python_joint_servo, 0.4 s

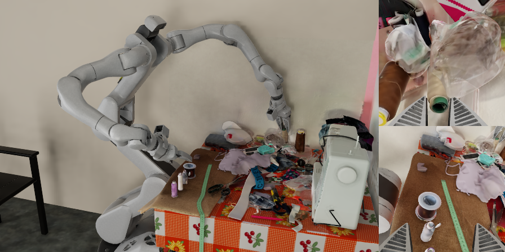R joints -123 -56 43 -112 21 30 62, 230 -251 159, 20 77 -60, 97 -5 25, 87. L joints -59 26 154 -81 -17 18 -46, 626 399 118, 22 41 -89, -88 48 0, 30. Base. Camera 735 -1660 865, -29 89 -34, 95 31 0
right.servo_j([-2.142, -0.972, 0.753, -1.957, 0.362, 0.523, 1.083])
right.gripper.move(0.087)
left.servo_j([-1.035, 0.462, 2.696, -1.407, -0.291, 0.322, -0.809])
left.gripper.move(0.030)
base.move(0.000, 0.000, 0.000)

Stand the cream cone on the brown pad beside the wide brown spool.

right.servo_j([-2.148, -0.974, 0.755, -1.957, 0.362, 0.525, 1.082])
right.gripper.move(0.088)
left.servo_j([-1.053, 0.463, 2.696, -1.425, -0.292, 0.324, -0.820])
left.gripper.move(0.025)
